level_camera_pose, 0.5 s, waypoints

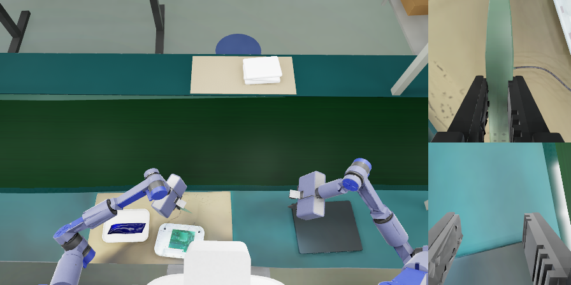R 274 1129 339, -42 91 8, 19 1 98, 30. L -162 1275 365, 22 97 -11, -48 1 -88, 9. Camera 1351, -1 89 46, 100 1 0
R568782335458591508519501598030 L459819341522597489452501412009

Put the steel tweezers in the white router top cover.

R568782335459591507519501598030 L407821336512599499497499400004
